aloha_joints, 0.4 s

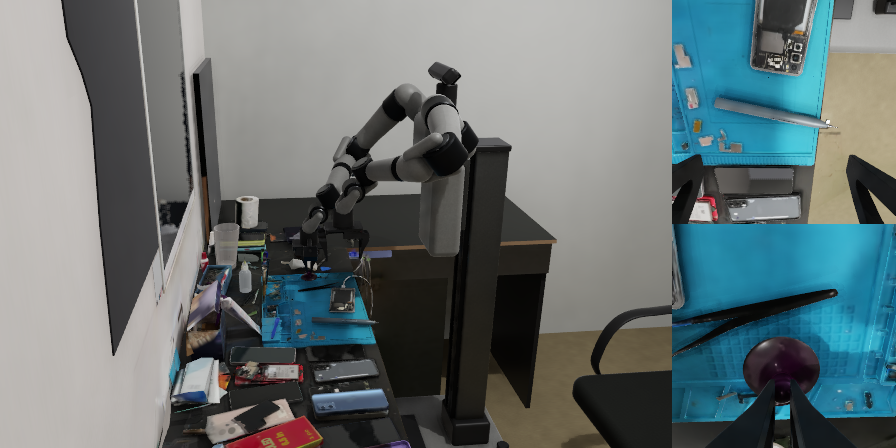R joints -40 25 -73 -102 -18 68 -57, 384 -34 51, 1 0 -100, 100 -2 1, 9. L joints -53 73 -74 -142 -7 59 -59, 302 181 183, -1 0 -100, -100 -1 1, 89. Camera 499 1796 872, -10 -93 -34, -99 11 0
[-0.928, 1.271, -1.292, -2.471, -0.127, 1.031, -1.022, 0.99, -0.701, 0.443, -1.274, -1.786, -0.322, 1.181, -0.988, 0.10]

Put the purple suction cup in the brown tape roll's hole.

[-0.928, 1.271, -1.292, -2.471, -0.127, 1.031, -1.022, 0.99, -0.799, 0.631, -1.264, -1.967, -0.261, 1.159, -1.044, 0.00]
